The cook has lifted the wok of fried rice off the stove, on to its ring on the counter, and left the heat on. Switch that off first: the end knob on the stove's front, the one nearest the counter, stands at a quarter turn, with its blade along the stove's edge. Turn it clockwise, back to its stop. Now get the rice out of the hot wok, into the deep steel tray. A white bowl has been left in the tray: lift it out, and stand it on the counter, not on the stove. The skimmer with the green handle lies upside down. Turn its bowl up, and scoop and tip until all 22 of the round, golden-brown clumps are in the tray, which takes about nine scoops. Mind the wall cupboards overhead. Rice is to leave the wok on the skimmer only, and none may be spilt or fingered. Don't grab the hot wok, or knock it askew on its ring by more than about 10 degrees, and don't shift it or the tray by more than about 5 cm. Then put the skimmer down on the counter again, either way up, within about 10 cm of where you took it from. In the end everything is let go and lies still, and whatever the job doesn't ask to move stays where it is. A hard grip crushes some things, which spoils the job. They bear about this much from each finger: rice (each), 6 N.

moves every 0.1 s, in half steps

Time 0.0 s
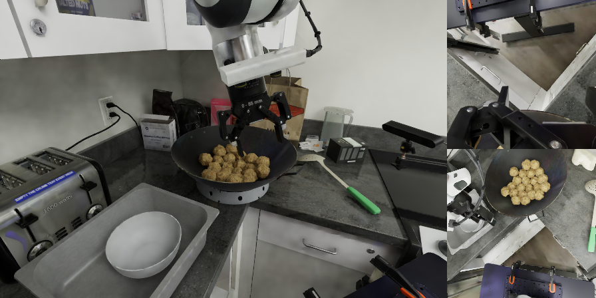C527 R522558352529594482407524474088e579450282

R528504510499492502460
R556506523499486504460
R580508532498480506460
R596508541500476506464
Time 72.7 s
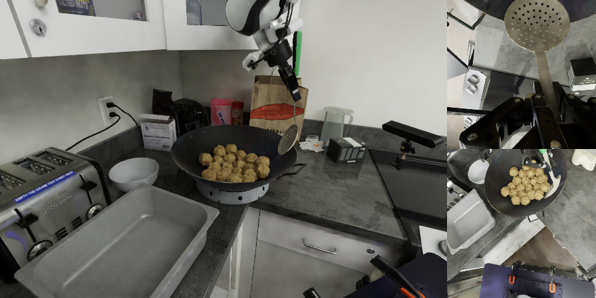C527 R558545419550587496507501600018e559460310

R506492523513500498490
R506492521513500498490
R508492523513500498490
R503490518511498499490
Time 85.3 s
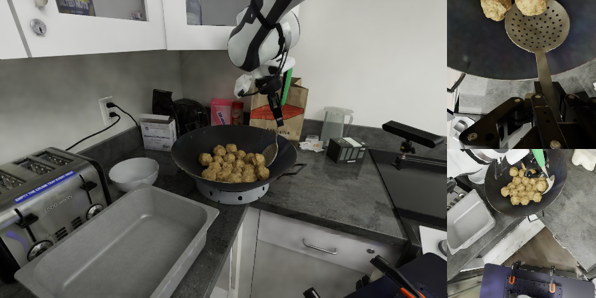C527 R549567424536593504510492599018e556463312

R470522483474498509490
R469526487496498507490
R469526487513498506490
R469526493527498506490
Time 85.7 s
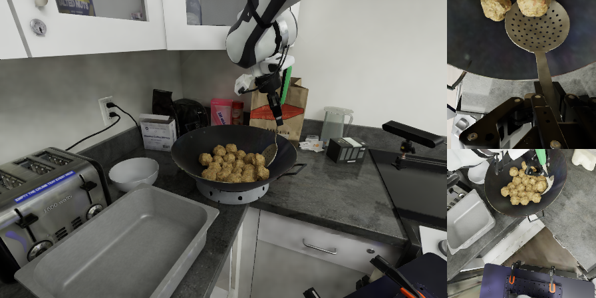C527 R548568424535593503509494599018e555464314

R470524497540498506490
R470520495535498508490
R476512497526498512490
R479504492502500515490
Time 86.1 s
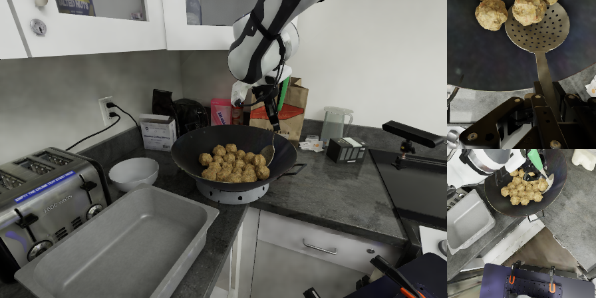C527 R547572424537592514508482598018e555462310

R480502490483500516490
R479500492483500516490
R478500491484498512490
R472502490489496509490
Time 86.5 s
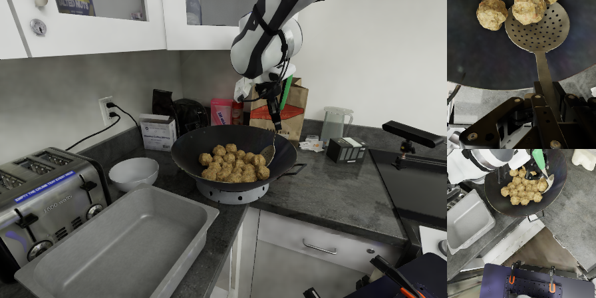C527 R548571424533594510510486599018e556462311

R470506487491496508490
R470506487494496507490
R470506487494498507490
R470506487494498507490
R470506487494498507490
R484502499490498514490
R495498509486498519490
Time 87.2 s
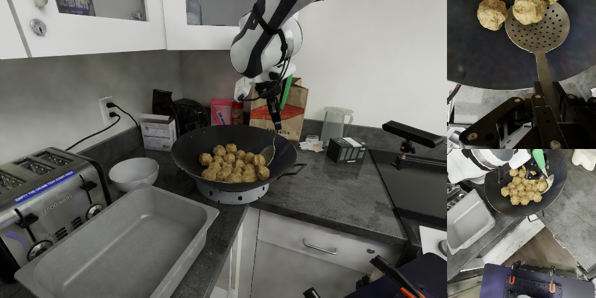C527 R548571424532594509510488599018e557462312

R507494519482496524490
R515490527482496526490
R521490529485496529490
R525490528489496530490
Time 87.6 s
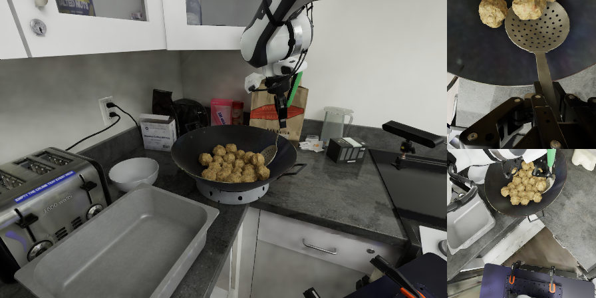C527 R553571427521598502510496599018e560463315

R531496522494496536490
R535500517498496541490
R538504511501498546490
R540504506506498550490
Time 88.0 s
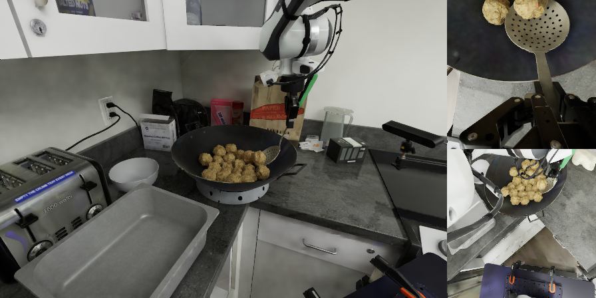C527 R560572429504600497509502600018e564463318

R539506501508500550490
R536506498510500551490
R532506499512502551490
R531508501512502551490
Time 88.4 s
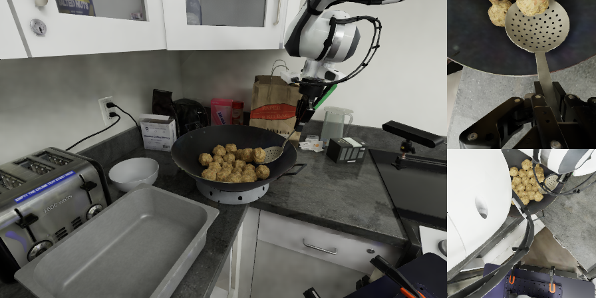C527 R566575428484599497508504600018e570462320

R529508502512504550490
R528506504512504550490
R516500496509504547490
R503494488506502542490
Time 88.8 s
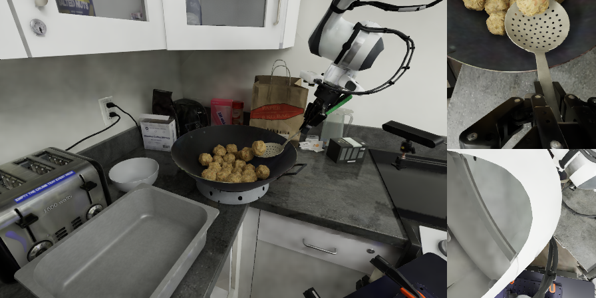C527 R571577429461592502508501600018e576462322

R480486469503498532490
R467480455501496523490
R462478447501496519490
R462474445500498515490
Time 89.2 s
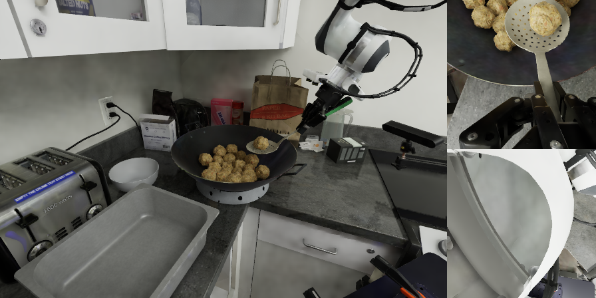C527 R566575426449586503506500600018e578461320

R472474448500498513490
R479478452499500510490
R485482458500500508490
R490488464500500508490
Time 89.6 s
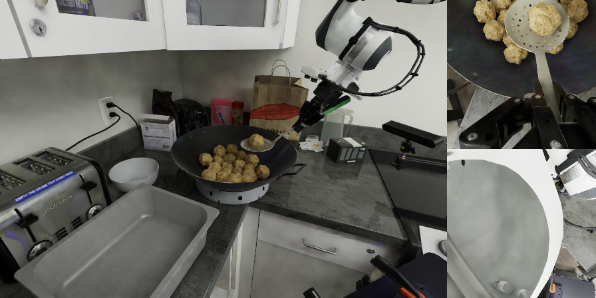C527 R561572421446584502504500600018e580458316

R493492467498500506490
R495492469498502506490
R494492471498502506490
R494492471
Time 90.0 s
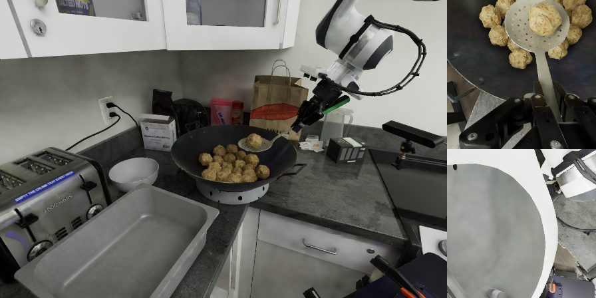C527 R559571419445584501503500600018e580457314

R499494477
R504496480
R507498483
R508500486
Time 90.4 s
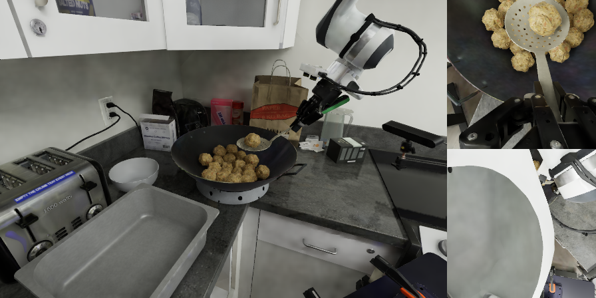C527 R558570418444583501502500600018e581457313

R508502486
R510500488
R508500494
R509498498
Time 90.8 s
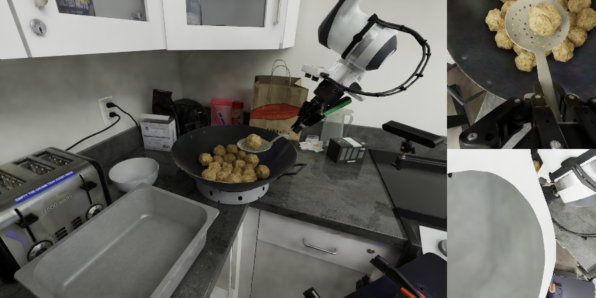C527 R559570416443582501503501600018e581456312

R506498502
R501500504
R499502504
R499502504
R499504504
R499504504
R499504504
R499502504
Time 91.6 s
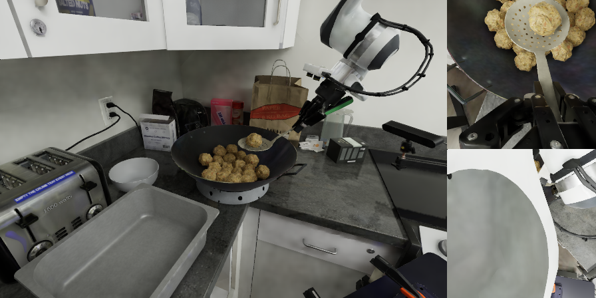C527 R559570416443582501504501600018e582456311

R499502502
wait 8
R477492487500492500490
R452480471501484502490
R435472458501478502490
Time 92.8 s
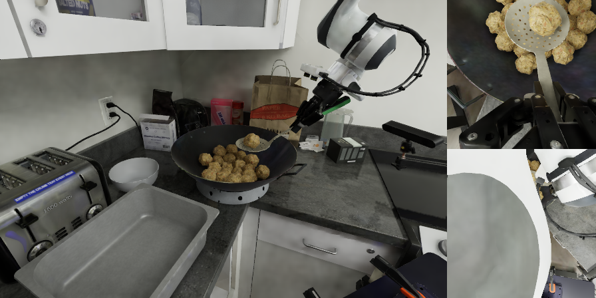C527 R557570416443582501503501600018e581456311

R423462444501474502490
R422458433501472502490
R447462440499478502490
R448466435499478502490
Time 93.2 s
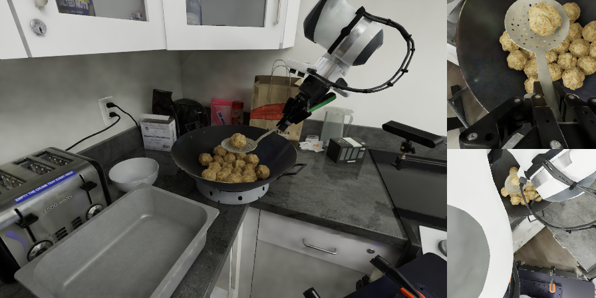C527 R545567411443582496492499600018e580455308

R447470432498478501490
R437474425498476499490
R428478418496474499490
R425484415496472499490
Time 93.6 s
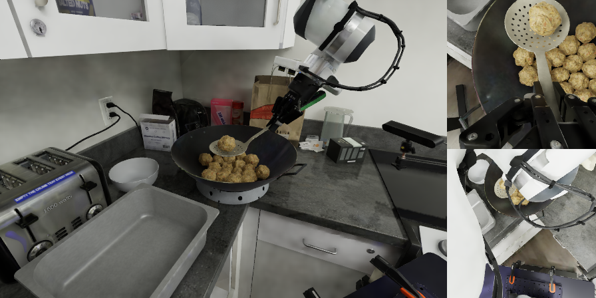C527 R534564403443582490481499598018e581453304

R429488416498474499490
R433494417498476499490
R437498419498476499490
R440500422499476498490
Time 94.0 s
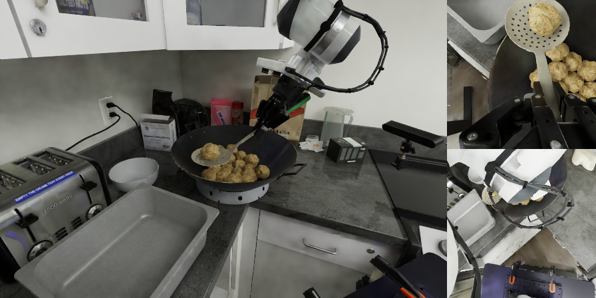C527 R523565394444581483471500596018e580453302

R441506424501478498490
R441510424502478499490
R443512425502478499490
R443514425502480499490
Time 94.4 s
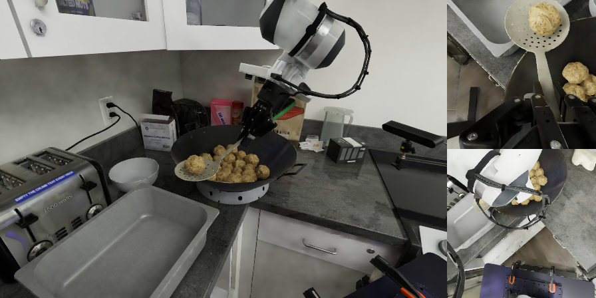C527 R511568382447581476461502592018e578452300

R443514425504480501490
R442516427504480501490
R441514424503480503490
R441514424503482503490
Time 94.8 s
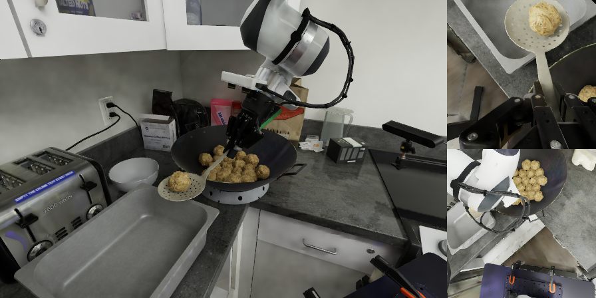C527 R502571372451582471453502588018e576452299

R441514424503482505490
R441516424503484503490
R443518425501484502490
R446520430501484502490
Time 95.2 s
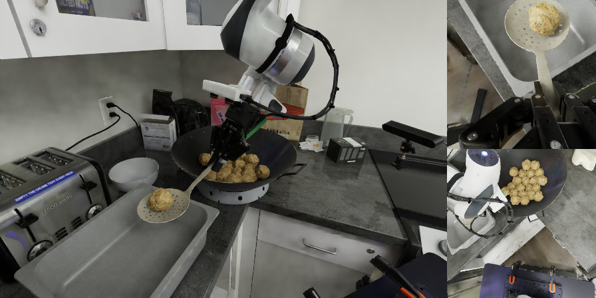C527 R493575361453582468446502584018e574452298

R447530434496484499490
R447544440491486495490
R455544455489488495490
R456558466481490488490
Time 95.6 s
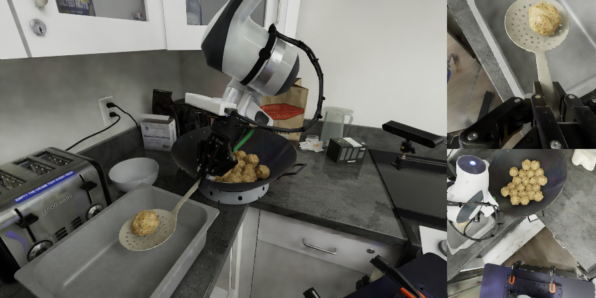C527 R486580351457582462441506580018e569454299

R453568476474492482490
R459556484475494484490
R462552489472498481490e435544564
R466544488470500481490e444544563
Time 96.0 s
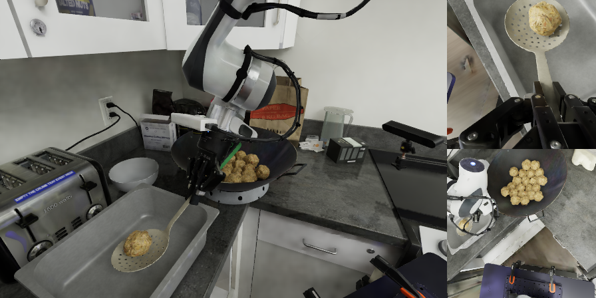C527 R482588348464581455441517579018e560458304

R474532488469504478490
R484526491468508476490
R492518493467512471490
R493512494467514471490
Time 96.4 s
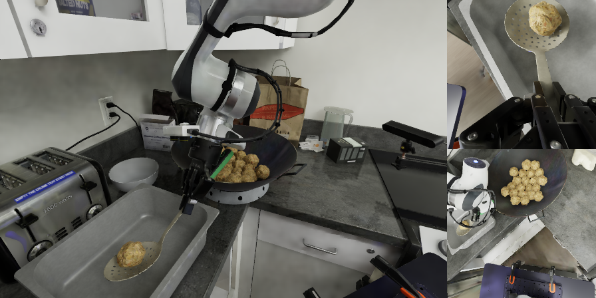C527 R478594346469578446448534579018e554463310

R496506493467516469490
R496502493467516469490
R496496493468518468490
R495492494468518468490
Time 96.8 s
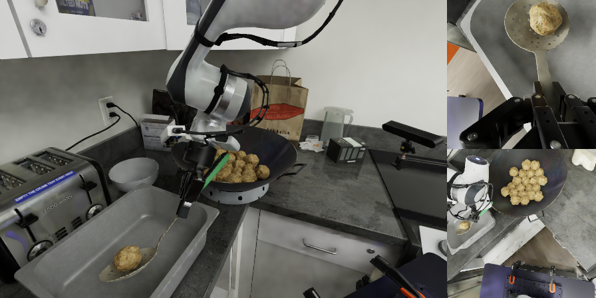C527 R476596344473574438465553578018e550467314

R497486495470518466490
R497482495470518466490
R497478497473518465490
R495476496473518465490
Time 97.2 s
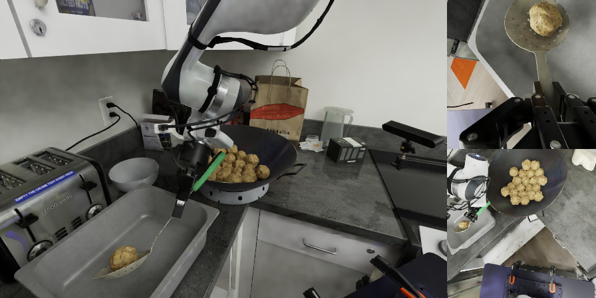C527 R473594343476570432484566574018e547470316

R495474496473518465490
R495474494473518465490
R493468494473518465490
R492464491471516464490
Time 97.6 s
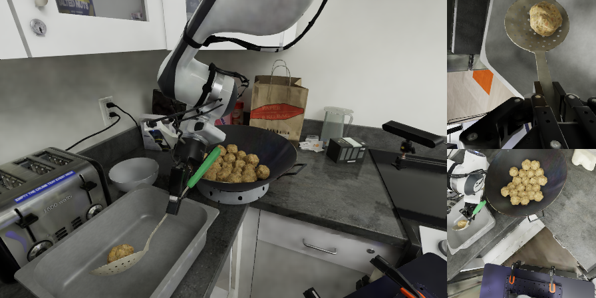C527 R471591342478566428502574567018e546472317

R488452490471516464490
R486444492469514464490
R485428494468512466490
R484416497466512467490
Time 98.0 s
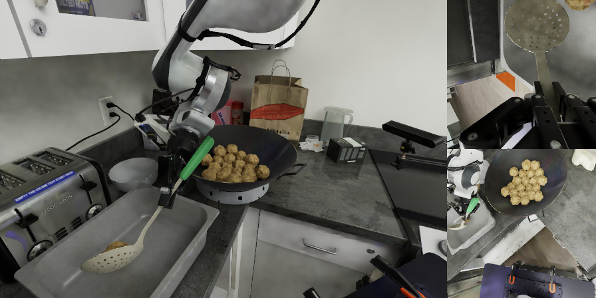C527 R469583339482559421523580555018e544474319

R489436501476508476490
R496460505483504487490
R503482505488500492490
R506490502489498495490
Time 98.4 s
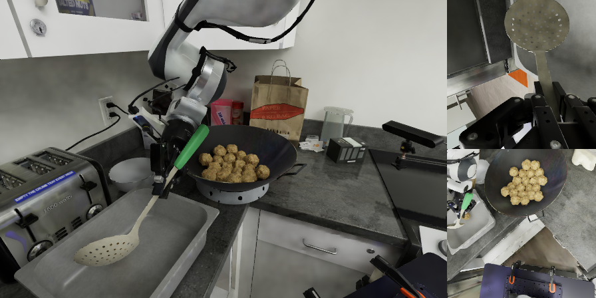C527 R467577340483556419531581550018e544474319

R506494502490498497490
R506492502492498498490
R505492504494498500490
R503492503
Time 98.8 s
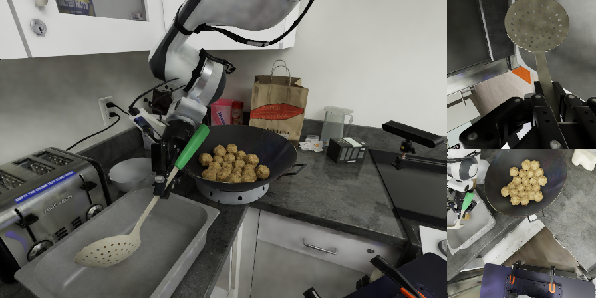C527 R468577340485554417531582548018e543476320

R501494502
hold
hold
hold
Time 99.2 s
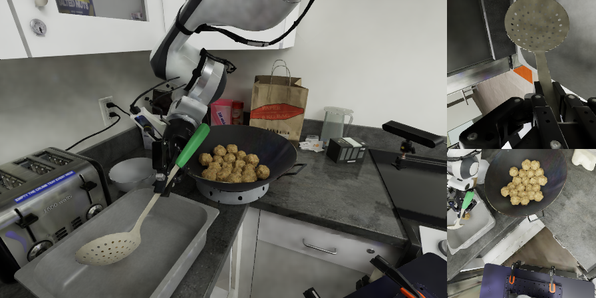C527 R468576340485553417531583547018e543476321

hold
R526474497506512508490
R554446499511526514490
R580418513519526514490
R597396525528522510490
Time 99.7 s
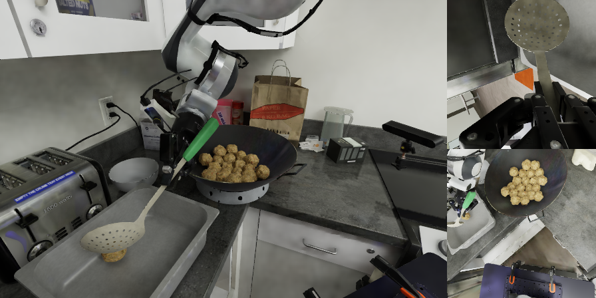C527 R472571343477554419532583546018e549470318

R599386540537508503490
R597390552544494492490
R591408558544484484490
R582424560542482479490
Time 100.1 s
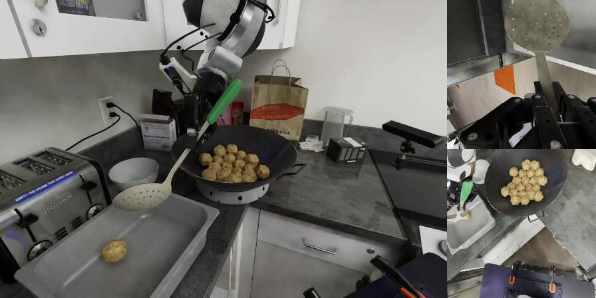C527 R485554352479568430532573561018e560460310

R577444563536482477490
R574458568532482478490
R571466569530482477490
R571468571527482479490
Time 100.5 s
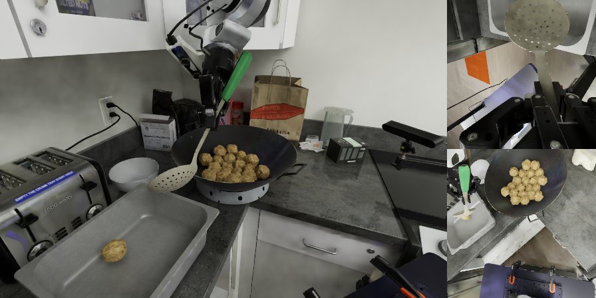C527 R495547361491579440533560573018e563458308

R573468572527482479490
R570466573527482479490
R572470574527480481490
R573472576527480481490
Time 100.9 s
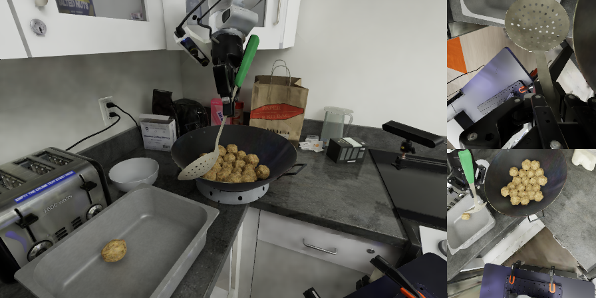C527 R505543371504586449533547582018e564458308

R573474576527480481490
R575476577527480481490
R575478577527478481490
R576478575524478482490
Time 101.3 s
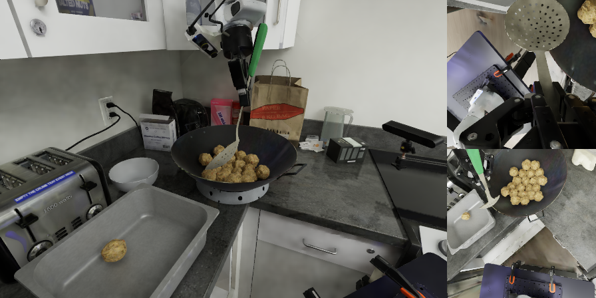C527 R515540382515591460531534589018e564458308

R575480577526478483490
R575482577526480483490
R575484578526480483490
R574488582528478483490
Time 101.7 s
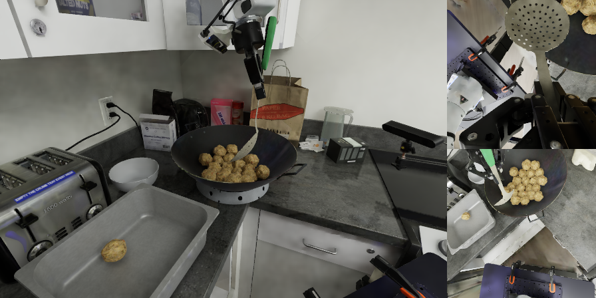C527 R526537391527592470528522593018e564458308

R573490584528478483490
R570492581527478485490
R569508577527478485490
R570526575527478487490
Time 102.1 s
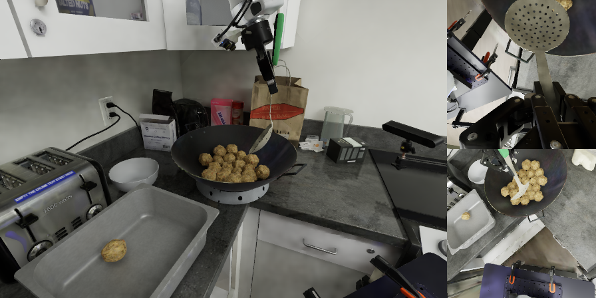C527 R537537402537591483524509597018e565458309

R566538567525478487490
R565550561522478488490
R564554559520478487490
R561556556520480487490
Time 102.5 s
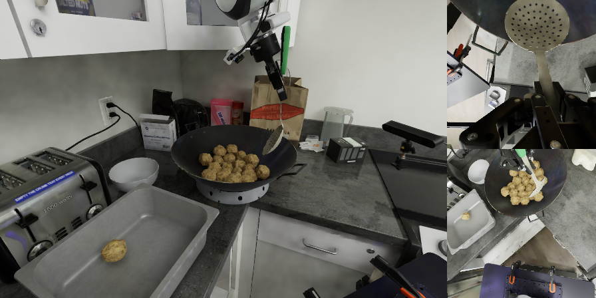C527 R546543411544589493519498598018e566458309

R542540542515482492490
R532542534514484494490
R522540532514484496490
R520542531514484496490
